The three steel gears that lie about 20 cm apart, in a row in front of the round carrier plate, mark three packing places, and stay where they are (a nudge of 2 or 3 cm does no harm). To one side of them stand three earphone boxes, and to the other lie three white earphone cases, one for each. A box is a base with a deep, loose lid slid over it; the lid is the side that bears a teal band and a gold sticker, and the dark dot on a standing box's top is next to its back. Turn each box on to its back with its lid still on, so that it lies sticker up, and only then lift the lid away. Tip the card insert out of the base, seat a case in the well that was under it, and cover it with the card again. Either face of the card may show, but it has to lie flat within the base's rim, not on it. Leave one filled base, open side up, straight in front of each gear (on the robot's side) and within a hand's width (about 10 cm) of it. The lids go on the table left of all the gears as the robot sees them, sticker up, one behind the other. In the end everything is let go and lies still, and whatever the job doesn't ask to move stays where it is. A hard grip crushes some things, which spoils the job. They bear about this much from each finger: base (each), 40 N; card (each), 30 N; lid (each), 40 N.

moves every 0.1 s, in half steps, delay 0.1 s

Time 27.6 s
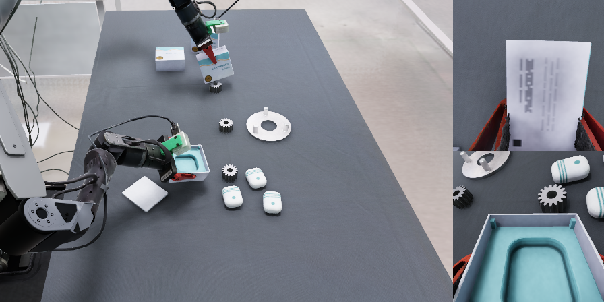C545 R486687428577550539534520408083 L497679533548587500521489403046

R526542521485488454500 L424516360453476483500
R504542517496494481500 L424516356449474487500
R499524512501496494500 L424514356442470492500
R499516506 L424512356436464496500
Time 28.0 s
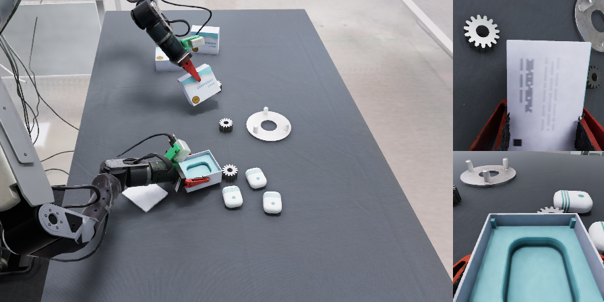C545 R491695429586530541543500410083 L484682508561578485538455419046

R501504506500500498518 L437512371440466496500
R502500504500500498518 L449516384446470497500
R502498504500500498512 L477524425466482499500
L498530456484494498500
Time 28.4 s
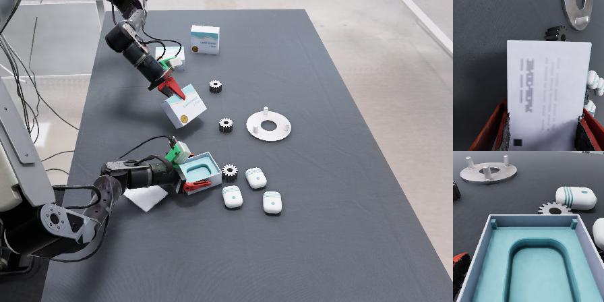C545 R491696430586529541543499410099 L473685486568568472552429453046

R502498502 L514524485494496495500
R502498502 L513520495
L505508494
L502502496
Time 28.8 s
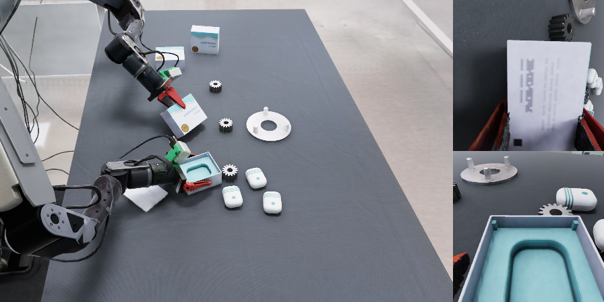C545 R491696430586529541544499410099 L474690483570565471552426457046

hold
hold
R498478498 L494504503498500502540
R498456496500500496500 L487508509500498502540
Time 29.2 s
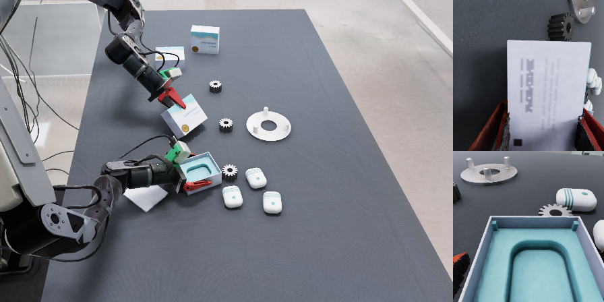C545 R491696430586529541543499410099 L474690482570565471551426457052

R500432498502500498500 L482508514500498502540
R509422495504504500500 L480506516500500500523
R540430500516516520500 L482502518498500500510
R568448507528530537500 L480502520
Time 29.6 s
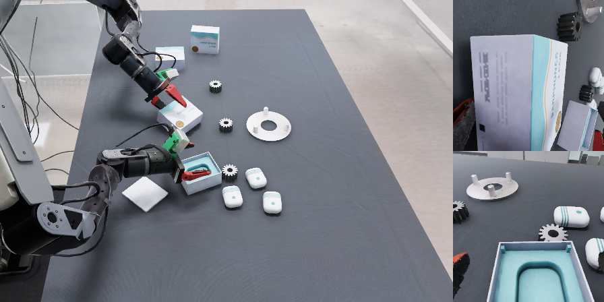C545 R492686430587531539540503409099 L471692484569566471553426458098

R599454514535548556494 L478498522
R612456527537558568494 L475496524
R617456534529570567488 L473478525500500498500
R618460530519578566488 L473464527
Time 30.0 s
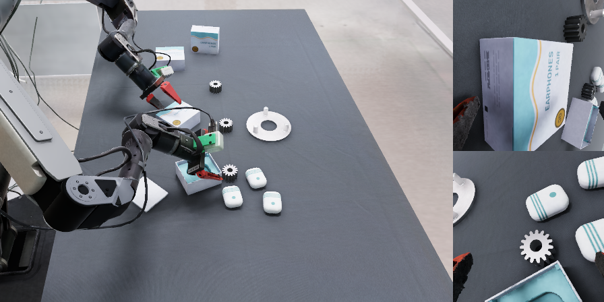C545 R506686428575564516492532406092 L467691488569566470553426458099

R597468536516586564488 L478458522
R585470537512592560488 L482462518
R565480535509590553488 L493474511
R551486531507588547488 L499488506
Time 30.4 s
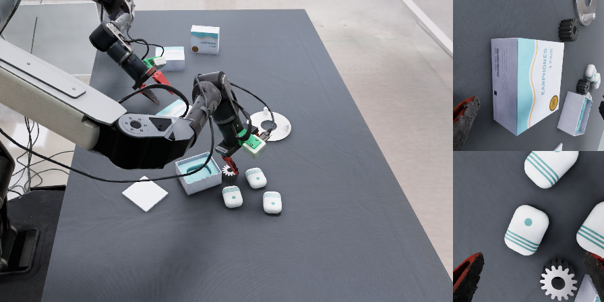C545 R522685427535592485423519439074 L462685491570565470552426459099

R529498527507564535489 L504496504
R516508524506540523493 L502496502
R502520518503518512500 L502496502
R499522508502506504500 L502496502
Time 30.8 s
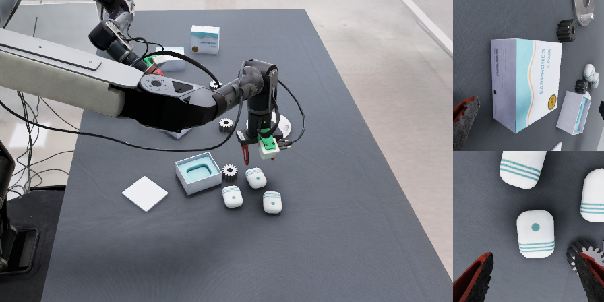C545 R528685428507598479403502476061 L462684491570565470552426459099

R495518506 L502496502
R496510502
R498504500
hold
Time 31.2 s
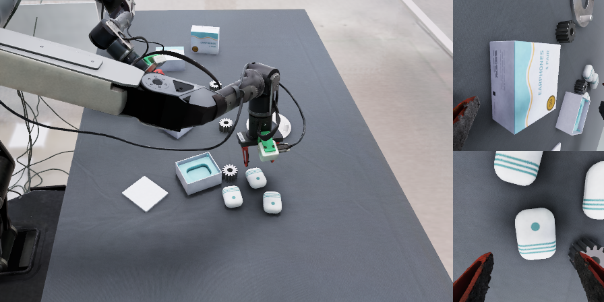C545 R528688429505598480403500478061 L462684492570565471552425458099

hold
R494508495500490500500 L502482502500500498500
R489516487500480500500 L502464504500500496500
R489528491500484502500 L512454501504504498500
R495538491 L522454498510510503500
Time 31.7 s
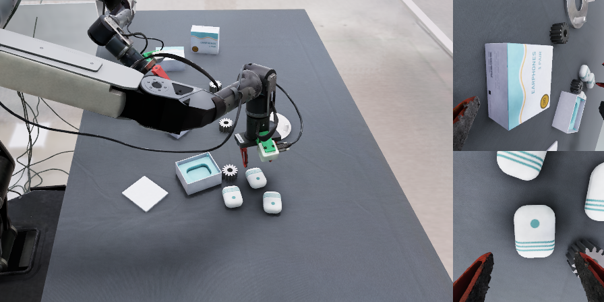C545 R526690429507598481405500468061 L462679492569566471552426457099

R498540496 L542468486522522520500
R498540498 L553486471535530536500
R498540498 L566498468535524556500
R501540494 L558508464531514573500
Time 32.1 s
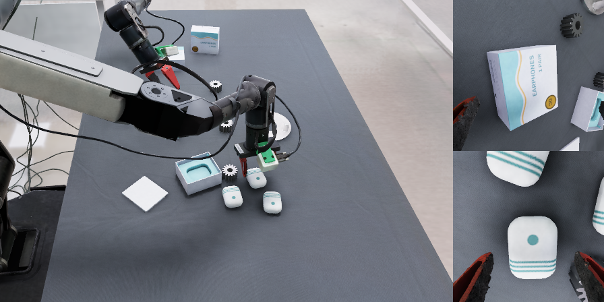C545 R527696427506598480405500468061 L467679491548584476558449437099

R500530496 L545510470520496576500
R500520500500498500500 L529512469509482573500
R500510502500498498494 L510520477503484553500
R500504502500500498494 L506526482501490530500
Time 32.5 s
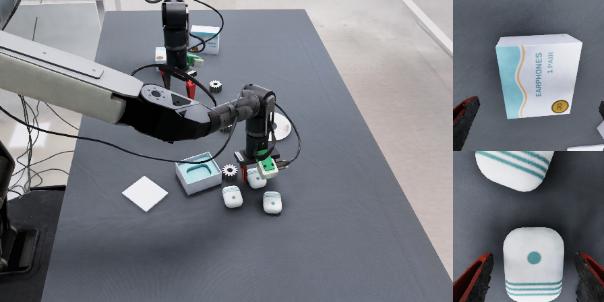C545 R527701426506598480405500468060 L473682488499599487575493434099

R498502500500500500488 L497524486499496514500
R500502502500500500488 L497524490499498506500
R500502502500500500488 L495516493
R500500500500500500490 L496508496
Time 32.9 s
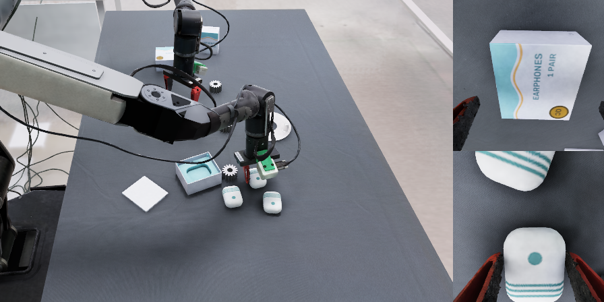C545 R527701426507598480405500468046 L473685486490599487577500437099

R500500500500500500491 L498504496
R500502500500500500494 L500504496
R500500500500500500494 L500504496
R500500500500500500504 L500504496
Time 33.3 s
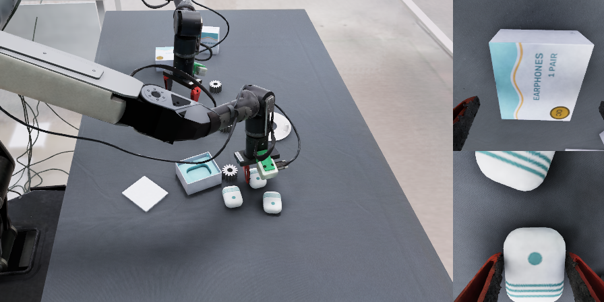C545 R527701426507598480405500468045 L473685486489599487577500437099

L498504498
L498504498
hold
hold
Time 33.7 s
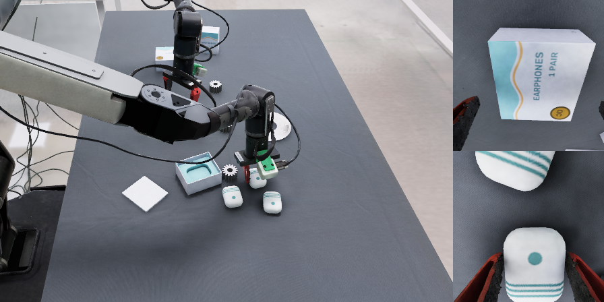C545 R527701426507598480405500468045 L473686486489599487577500437099

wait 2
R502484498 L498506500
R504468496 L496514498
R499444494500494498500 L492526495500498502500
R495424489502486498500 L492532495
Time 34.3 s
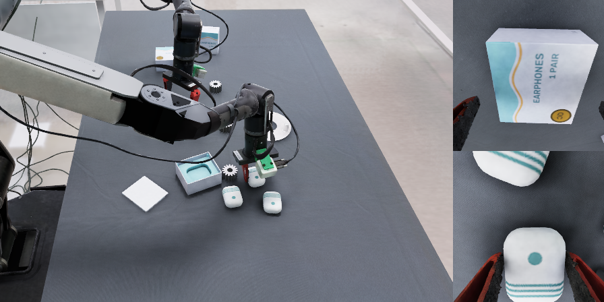C545 R526700427506598480406499467045 L473688485489599487578500437099

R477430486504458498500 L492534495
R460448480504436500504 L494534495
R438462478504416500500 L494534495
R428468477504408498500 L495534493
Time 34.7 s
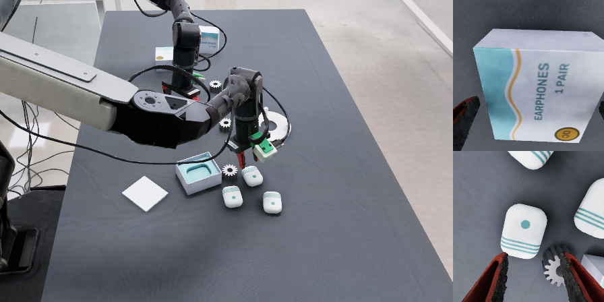C545 R518688429513598488430501428037 L472695485489599487578501437099

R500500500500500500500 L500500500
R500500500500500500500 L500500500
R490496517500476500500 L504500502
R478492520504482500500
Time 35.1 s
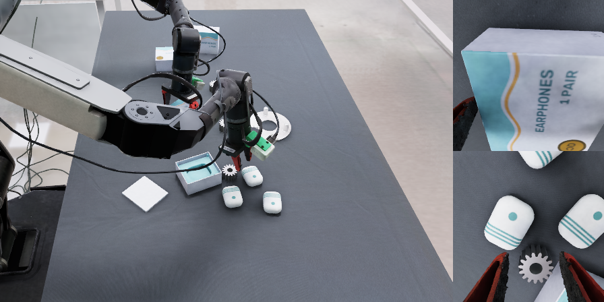C545 R514686430515599493445502416037 L472697484488598487578501437099

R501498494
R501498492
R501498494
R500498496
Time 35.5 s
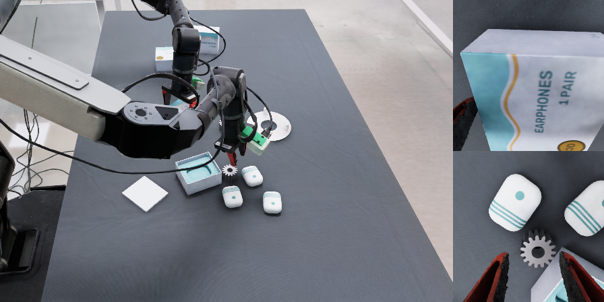C545 R514686430515599493445502417037 L472697484488598487578501437099

hold
hold
hold
R508496501500506500524 L498504500
R514496501498514500524 L498508498
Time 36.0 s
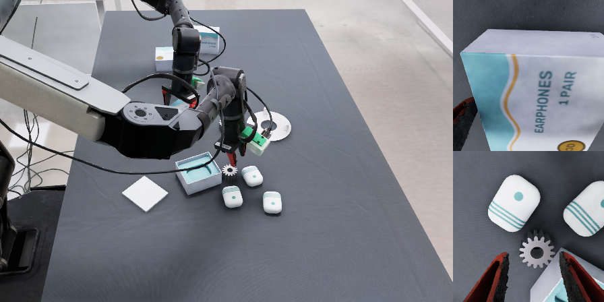C545 R514686429515599493444502417047 L472697484489598487578501437099

R530492499498540502514 L498512498
R544488504500560502500 L500512498500500498500
R550488507502564502500 L498508498500500498494
R545490509502562502500 L496504498498500500494
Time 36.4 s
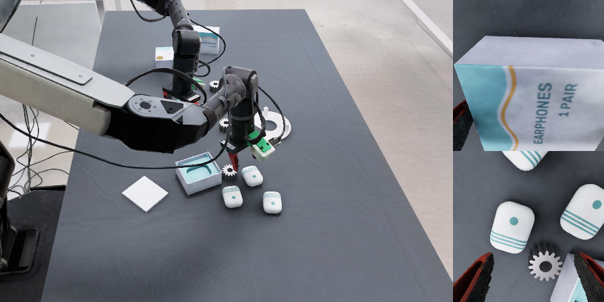C545 R520686427511599487420501439061 L472698485490599487578500437098

R527504507500544502500 L496502496498500500488
R515514508500524502500 L496502498500500500488
R505518509502508502500 L496500498500502502489
R502518504 L496500498500502502491
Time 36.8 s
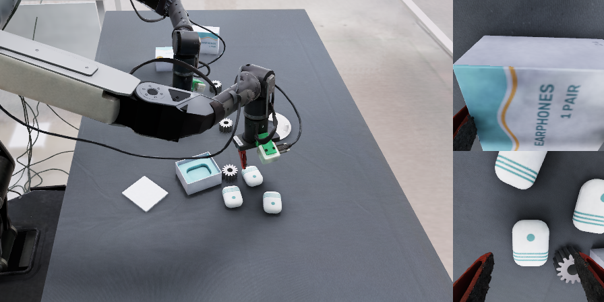C545 R525686426507599485407500463061 L472699484490599487578499437089

R498514504 L498500500500500500494
R498508504 L498500500500500500494
R500504504 L498500500500500502504
R500504504
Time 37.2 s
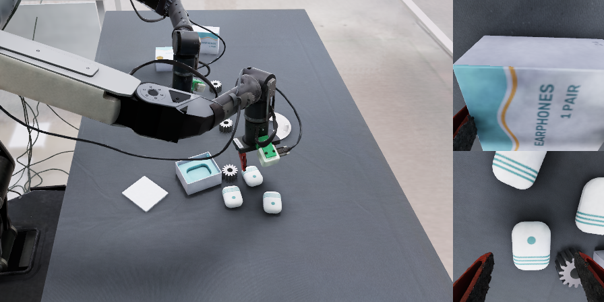C545 R525688426506599485407500464061 L472699484490599487578499437089

R500502504
R498502504
hold
hold
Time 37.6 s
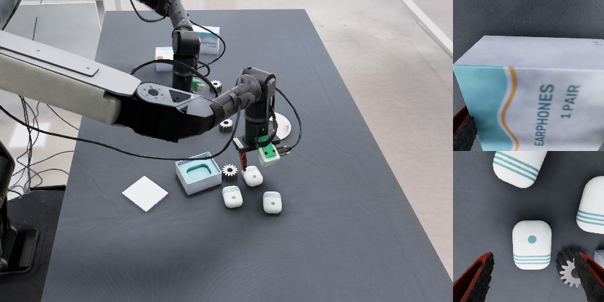C545 R525688427506599485407500464061 L472699484490599487578500437089

hold
R498508504
R495516506
R495528506
R496536504
R498540500
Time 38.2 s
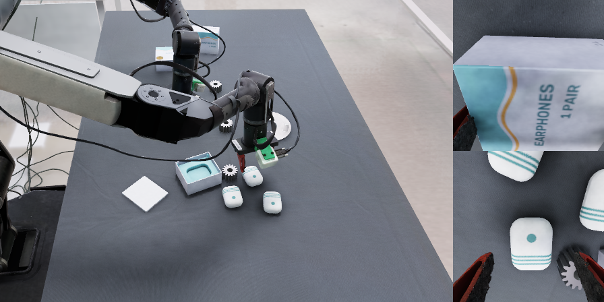C545 R525691428506599486407500464061 L472699484490599487578500437089

R498540496
R501538494
R501538494
R502528496
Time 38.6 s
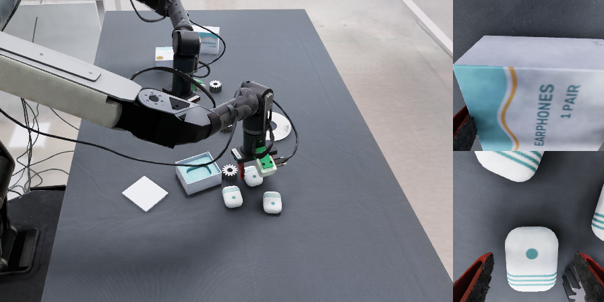C545 R525698427506599486407500464061 L472699484489599487578500437089

R502518498
R502508498498500500494
R502502498498500500494
R502500498500500500488
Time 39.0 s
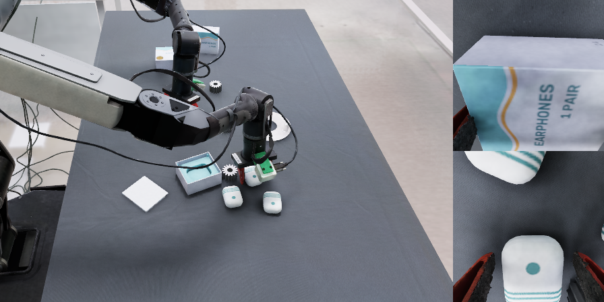C545 R525702427505599486407500464056 L472699484489599487578500437089

R502500498500500500488
R502500496500500500488
R500500498498500500490
R500500498500502500491
